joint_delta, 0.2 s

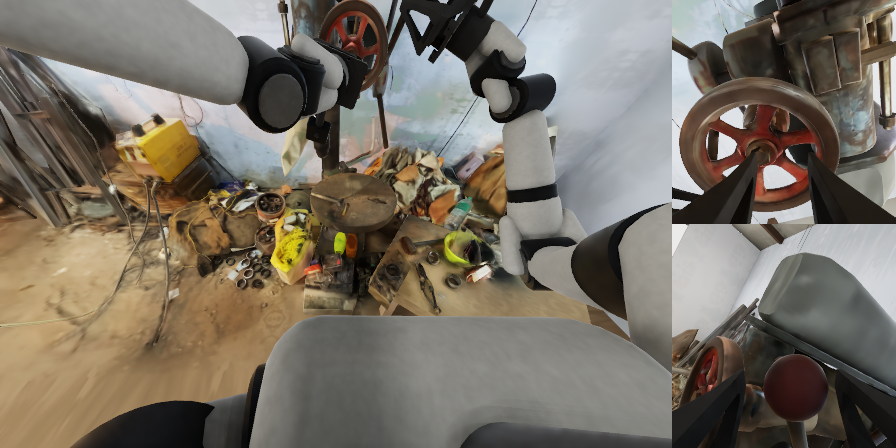R joints -29 24 6 -122 36 12 -39, 568 -73 796, 41 81 42, 68 -57 46, 60. L joints -132 49 -112 -117 -76 17 -42, 527 64 705, 100 -10 2, 9 95 30, 33. Torso joints 440. Base. Camera 64 61 756, 69 1 -72, 1 -100 0

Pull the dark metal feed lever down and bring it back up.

R500500500502500501500487 L500500500500500500500501 B500500500
